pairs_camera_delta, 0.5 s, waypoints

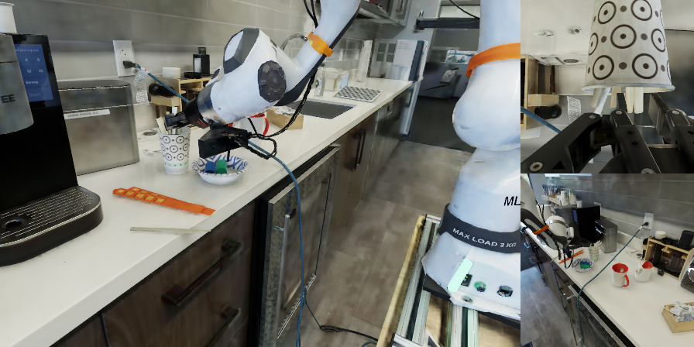R -219 -124 776, -70 12 70, -66 27 -70, 27. Camera 336, 5 -92 -40

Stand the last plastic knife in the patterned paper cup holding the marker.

position x=+35 y=-15 z=-52 rotation rx=-1.7 ry=-0.3 rz=-4.0
